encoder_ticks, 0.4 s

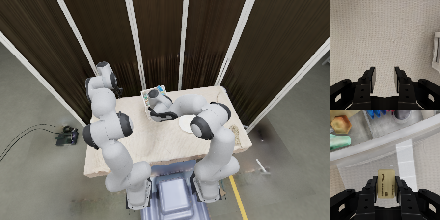R joints 7 17 27 -120 -25 142 11, 527 74 164, 21 -2 -98, -10 -100 0, 23. L joints 16 12 -4 -100 1 112 -46, 608 384 299, 0 0 -100, 23 -97 -1, 27. Camera -195 40 1248, 56 -3 -83, -8 -100 -2
2125,2240,2360,687,1766,3664,2179,23,2234,2189,2002,909,2060,3325,1520,27

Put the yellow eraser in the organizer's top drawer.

2125,2239,2360,687,1768,3660,2179,4,2234,2189,2002,909,2060,3325,1520,27
